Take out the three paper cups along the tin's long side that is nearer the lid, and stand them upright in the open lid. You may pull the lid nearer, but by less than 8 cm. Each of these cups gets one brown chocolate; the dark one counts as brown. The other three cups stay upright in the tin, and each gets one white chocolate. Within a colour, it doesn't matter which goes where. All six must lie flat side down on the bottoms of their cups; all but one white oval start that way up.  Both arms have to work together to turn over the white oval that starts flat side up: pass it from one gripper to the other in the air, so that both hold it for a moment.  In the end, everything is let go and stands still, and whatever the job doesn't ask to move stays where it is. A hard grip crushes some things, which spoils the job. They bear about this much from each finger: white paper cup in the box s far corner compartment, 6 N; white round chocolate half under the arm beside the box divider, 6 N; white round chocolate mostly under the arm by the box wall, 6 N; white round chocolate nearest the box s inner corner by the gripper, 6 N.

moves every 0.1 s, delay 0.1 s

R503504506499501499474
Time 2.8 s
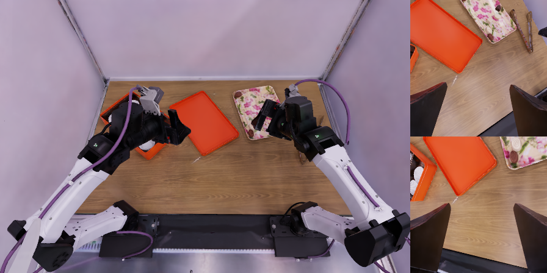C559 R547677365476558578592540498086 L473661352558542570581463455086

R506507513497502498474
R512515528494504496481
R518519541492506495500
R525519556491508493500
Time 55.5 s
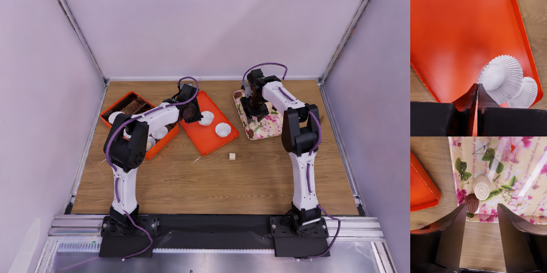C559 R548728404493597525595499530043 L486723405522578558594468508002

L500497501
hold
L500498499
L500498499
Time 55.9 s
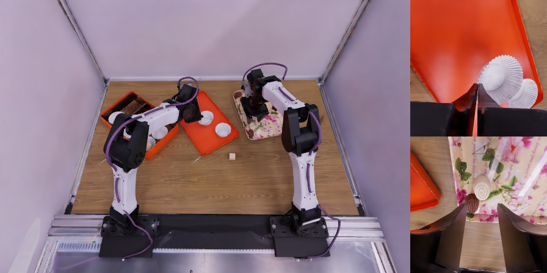C559 R548728404493597525595499530043 L486723405521578559594468509002

L500498499
L500498500
L500498500
L500498500
L501498499
L500498500
L500498500
L500498500
L501498499
L501498499
L500498500
L500498500
R500506500500498500500 L500504500
R500511500500497500500 L501511499
R500518500500496500500 L501518500
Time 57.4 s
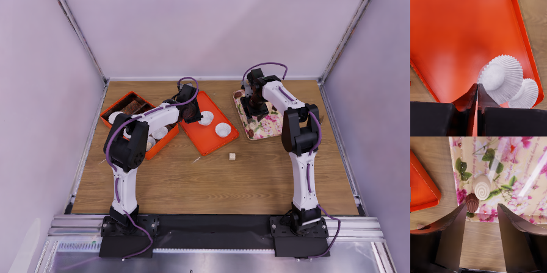C559 R548727404493597525595499530043 L486723405521578559594468509002

R500524500500495500500 L502523501
R500528499500496500500 L503523503
R500528498 L503525503
R499523499 L502526503
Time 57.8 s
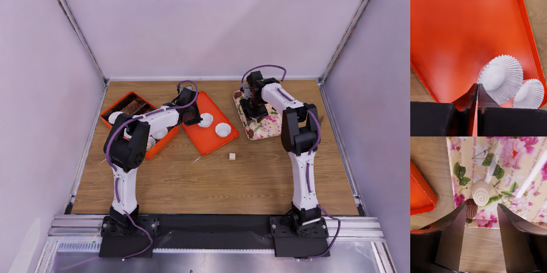C559 R548732404493597524594499533043 L485726404521577560594467508002

R499519500 L502527502
R499514500 L501525501
R499512499 L501522501
R499510498 L501519501
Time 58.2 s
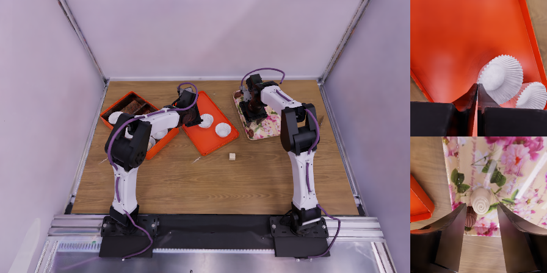C559 R548735405492596525594499534043 L486729405522576561594467508002

R500509497 L501518500
R500509496 L500519500497500501500
R500509496 L500519499497500501500
R500508496 L500517499497500501500
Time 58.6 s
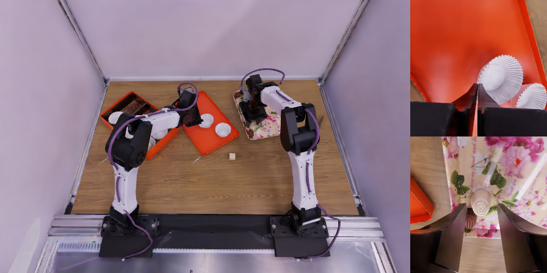C559 R548736405492596525594499534043 L486730405522576561594467508002

R499504499 L500510499
hold
hold
hold
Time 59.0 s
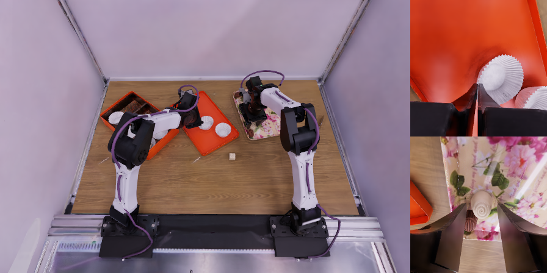C559 R548737404492597525594499535043 L486733405521577560594467509003

hold
hold
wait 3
R500500499500500500475 L500501499500500501515
R500500500500500500475 L500501499500500501515
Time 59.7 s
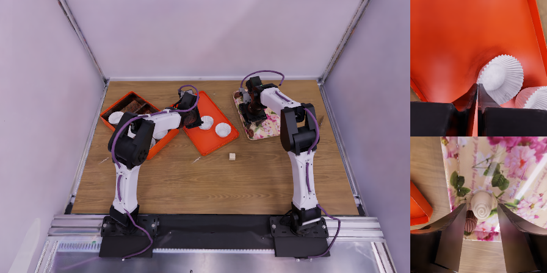C559 R548737404492597525594499535040 L486733405521577560594467509004

R500500500500500500481 L500501499500500501511
R500500500500500500493
R500500500500500500493 L500497500
R500500500500500500493 L500497500
R500494499 L499491500
R500488499 L498485500
R500475499 L497470499
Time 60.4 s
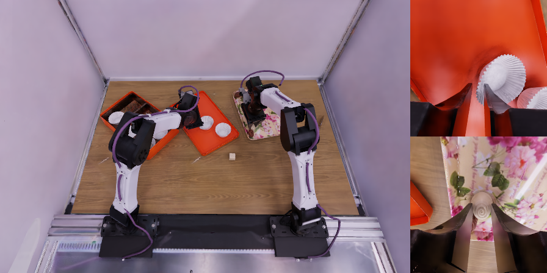C559 R548737404492597525594499535026 L486734405521578558594468509017

R500462499 L496455500
R498443499501501500490 L485434500502501499500
R496428498502503500490 L476416503503502497500
R482429480501507500490 L454424498502504497500
